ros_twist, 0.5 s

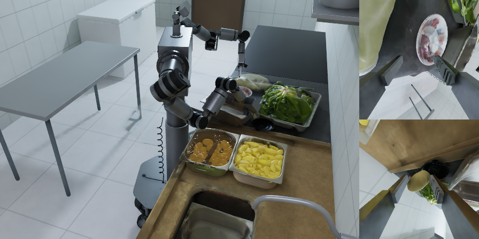R 497 -143 195, 56 25 -79, -69 67 -28, 35. L 455 517 128, -2 -62 -79, -2 -79 62, 50. Base. Camera 206 -1727 1222, -8 82 -56, 100 10 0

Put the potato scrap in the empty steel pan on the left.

right_twist: {linear: {x: -0.215, y: 0.285, z: -0.019}, angular: {x: 0.40, y: 0.30, z: 0.30}}
right_gripper: {position: 0.000}
left_twist: {linear: {x: 0.000, y: 0.000, z: 0.000}, angular: {x: 0.00, y: 0.00, z: 0.00}}
left_gripper: {position: 0.050}
cmd_vel: {linear: {x: 0.000, y: 0.000}, angular: {z: 0.000}}
